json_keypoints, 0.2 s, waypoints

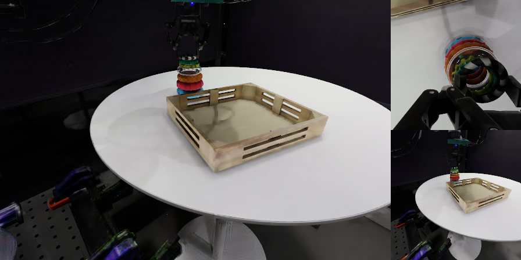R 608 200 137, -4 -1 -100, -86 50 3, 61. Camera 177 -329 267, 56 64 -52, 75 -66 -1
{"arm": {"points": [612.9, 201.1, 257.0, 642.7, 179.7, 135.8, 573.1, 220.2, 138.3]}}

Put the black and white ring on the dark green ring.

{"arm": {"points": [616.3, 204.2, 256.3, 632.7, 193.6, 136.1, 597.6, 214.0, 136.4]}}
